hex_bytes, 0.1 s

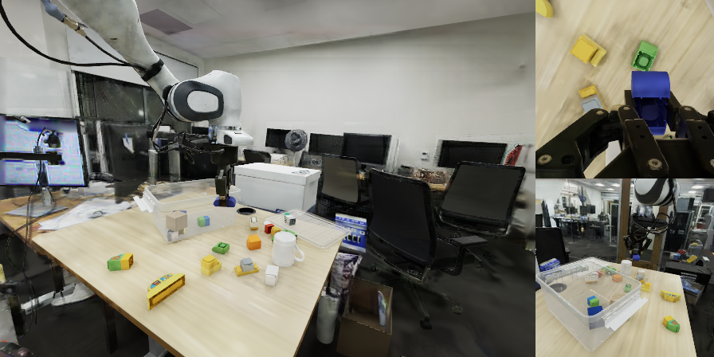R -117 217 603, -1 100 3, -2 -3 100, 32. Camera 403, 1 23 97, 100 -6 0

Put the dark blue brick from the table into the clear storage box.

84297D7EC7FA803739FF2
